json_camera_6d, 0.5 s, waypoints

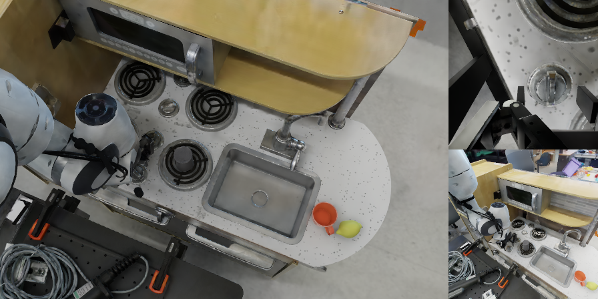R -215 53 1102, 0 35 94, 69 -68 26, 60. Camera 1081, 0 -34 -94
{"arm": {"position": [-0.215, 0.053, 1.102], "rotation": [-0.728, -0.644, 0.235, 0.686, -0.681, 0.256], "gripper": 0.060}}

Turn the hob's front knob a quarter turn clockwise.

{"arm": {"position": [-0.187, 0.025, 0.983], "rotation": [-0.731, -0.641, 0.233, 0.682, -0.687, 0.252], "gripper": 0.059}}
